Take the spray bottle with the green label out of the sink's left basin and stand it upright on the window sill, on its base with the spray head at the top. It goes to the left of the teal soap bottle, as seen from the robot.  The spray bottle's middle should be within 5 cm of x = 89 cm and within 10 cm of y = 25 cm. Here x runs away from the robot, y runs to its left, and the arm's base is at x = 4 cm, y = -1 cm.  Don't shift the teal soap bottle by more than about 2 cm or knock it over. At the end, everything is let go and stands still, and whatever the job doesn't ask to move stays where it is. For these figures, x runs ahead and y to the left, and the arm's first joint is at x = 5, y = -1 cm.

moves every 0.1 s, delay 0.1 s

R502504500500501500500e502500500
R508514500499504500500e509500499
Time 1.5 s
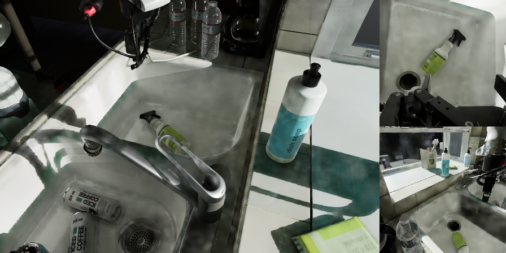C546 R469591408491597522512479597088e358500404

R517530500498508500500e519501497
R526549501496513500500e531502496
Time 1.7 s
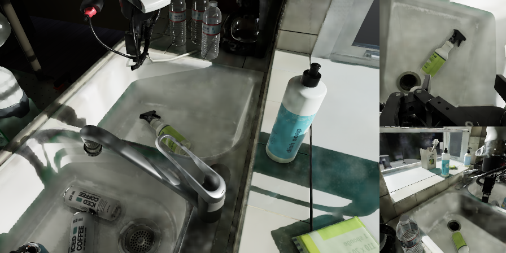C546 R470592407491597522514479597088e359500403

R532568502495518500500e543504495
R534584502494521500500e552507495
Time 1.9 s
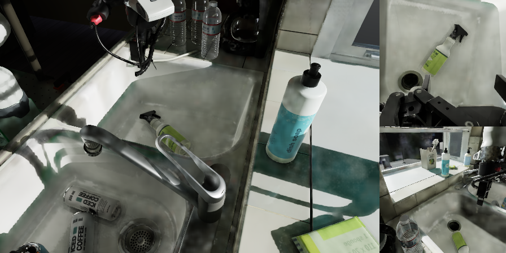C546 R474598408493597521520480596088e363500403

R533595502493523500500e559510496
R529601502493525499500e563515497
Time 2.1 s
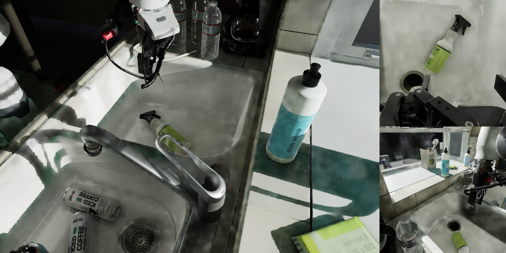C546 R480614409496598519533483593088e372501402

R523602503492525499500e564519499
R516600505492525498500e563522501
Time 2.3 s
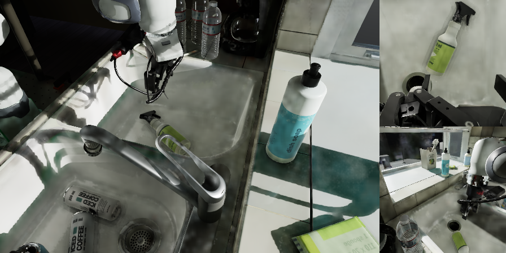C546 R483626409498598517541485590088e379503402

R509595507493524497500e559525503
R502587508494522497500e554526504
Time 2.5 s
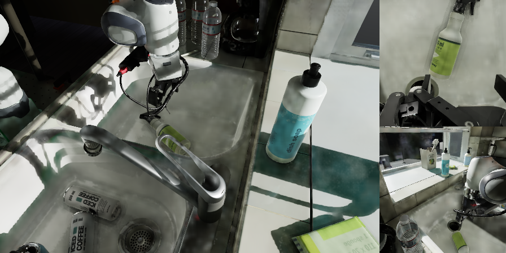C546 R485641410500599514552488584088e389506402

R497576507495520496500e547526505
R494563506496517496500e539524505
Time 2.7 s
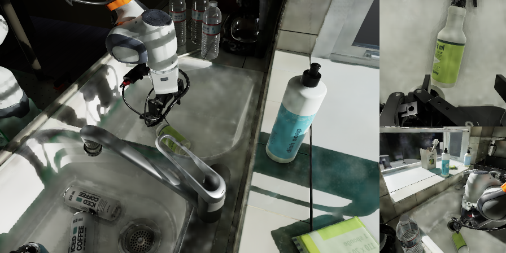C546 R484658412503599511563490577088e399511403

R494547505497513496500e530520504
R496530503498509497500e519513503
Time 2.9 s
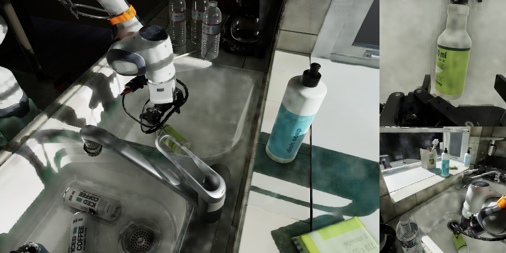C546 R483665413505599509567490573088e403514404

R499514501499506498500e509507501
R501503500499503498500
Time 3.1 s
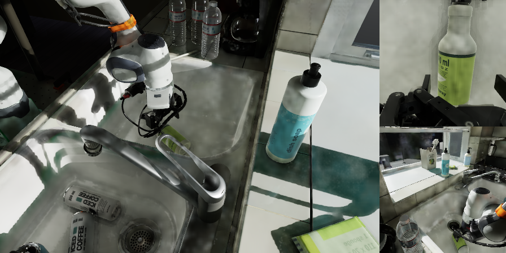C546 R482670414506600508570490570088e407516404

R502498499
R502497499
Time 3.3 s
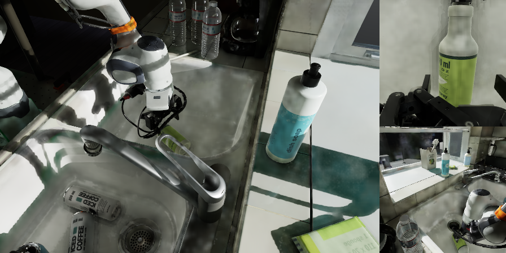C546 R482671414506600508571490570088e408517404

R501497499
R501497499
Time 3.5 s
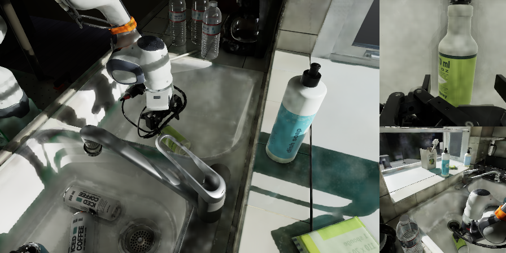C546 R483671414506599508571490569088e408517404

R500497499
R499498499
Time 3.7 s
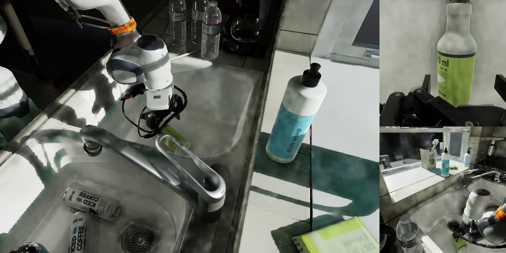C546 R483671414507599508572490569088e408517404

R498498500
R498498500
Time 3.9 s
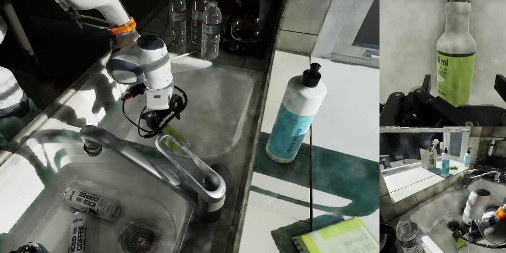C546 R483671414507599507572490569088e408517404

R498498500
R498498500
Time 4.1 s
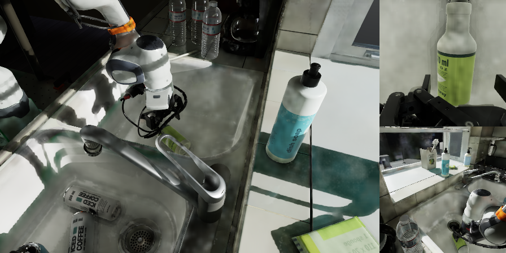C546 R483671414507599507572490569088e407517404

R499498500
hold
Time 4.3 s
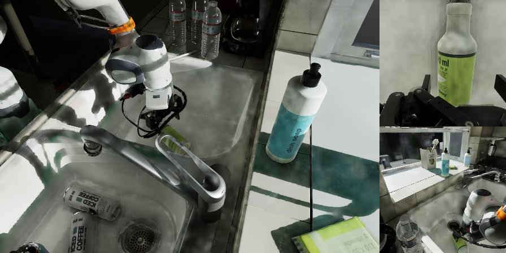C546 R483670413507599507572490569088e407517404

hold
hold
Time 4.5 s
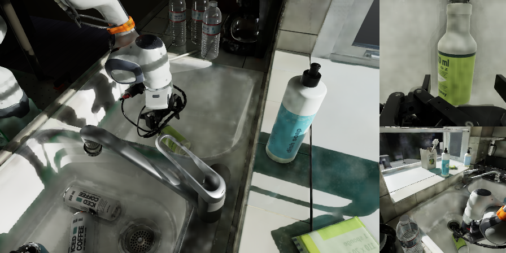C546 R483670413508599507572490569088e407516404

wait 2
R502512500
R504523501
R505535501
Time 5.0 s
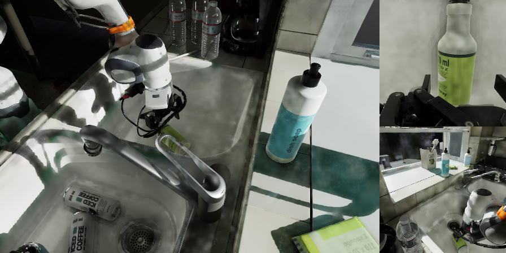C546 R483670413508599507572490569088e407517404

R506542502
R508537502
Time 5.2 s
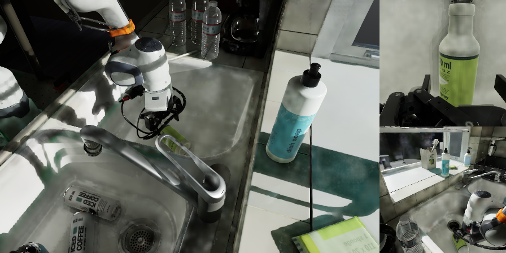C546 R482673413508599507572490569088e409518405

R511534502
R513530502
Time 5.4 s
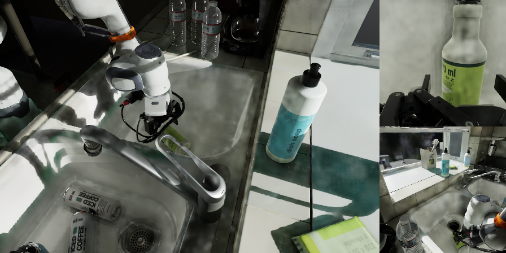C546 R481678414507600507572490569088e412521405

R513527502
R512524502
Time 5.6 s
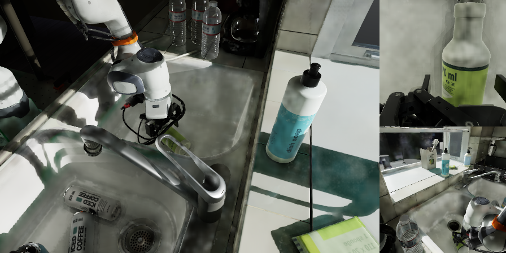C546 R482682414507600507572490569088e415524405

R512522502
R511520501
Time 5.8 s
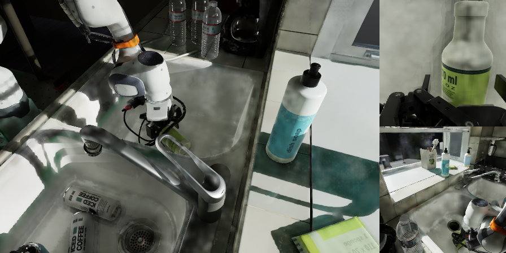C546 R482683414507600507572490569088e416525405

R511519501
R510519501
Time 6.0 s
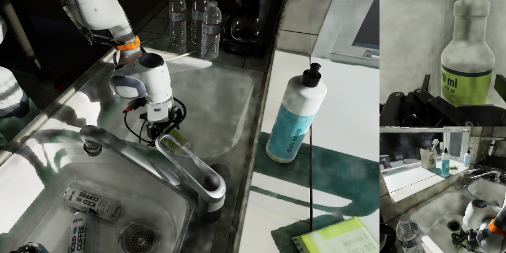C546 R482685414507600507572490569088e418526405

R510517501
R509515501
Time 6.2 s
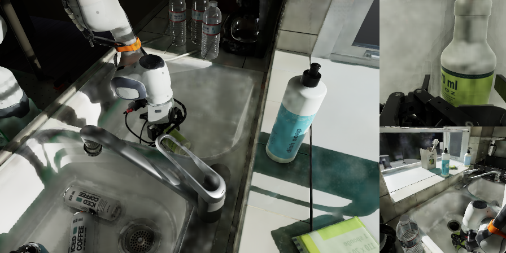C546 R483686414507600507572490569088e418527405

R509514500
R509512500
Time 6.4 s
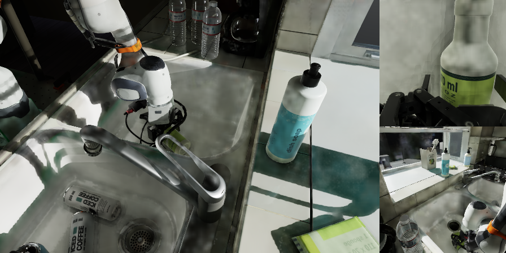C546 R483687415507600507572490569088e419528405

R508511500
R508510500501500500495
